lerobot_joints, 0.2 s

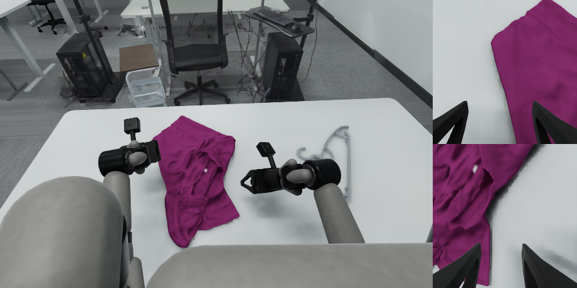R joints 22 13 -10 -133 12 76 -20, 430 -33 74, 37 59 -72, 38 -80 -46, 40. L joints 15 14 15 -123 21 60 2, 538 300 106, 73 4 -68, 14 -98 10, 63. Torso joints 708. Base. Camera 66 61 653, 68 1 -74, 0 -100 -1
{"right_j1.pos": 22.3, "right_j2.pos": 12.6, "right_j3.pos": -9.9, "right_j4.pos": -133.4, "right_j5.pos": 12.1, "right_j6.pos": 76.5, "right_j7.pos": -20.4, "right_grip.pos": 45, "left_j1.pos": 15.2, "left_j2.pos": 14.0, "left_j3.pos": 14.7, "left_j4.pos": -123.2, "left_j5.pos": 20.8, "left_j6.pos": 59.8, "left_j7.pos": 1.8, "left_grip.pos": 70, "t1.pos": 708.2, "forward.pos": 0.0, "left.pos": 0.0, "turn_left.pos": 0.0}

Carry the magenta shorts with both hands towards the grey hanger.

{"right_j1.pos": 24.6, "right_j2.pos": 11.0, "right_j3.pos": -13.7, "right_j4.pos": -133.7, "right_j5.pos": 12.1, "right_j6.pos": 75.5, "right_j7.pos": -19.4, "right_grip.pos": 50, "left_j1.pos": 9.8, "left_j2.pos": 6.7, "left_j3.pos": 14.9, "left_j4.pos": -112.9, "left_j5.pos": 20.7, "left_j6.pos": 60.0, "left_j7.pos": 5.6, "left_grip.pos": 49, "t1.pos": 708.2, "forward.pos": 0.0, "left.pos": 0.0, "turn_left.pos": 0.0}
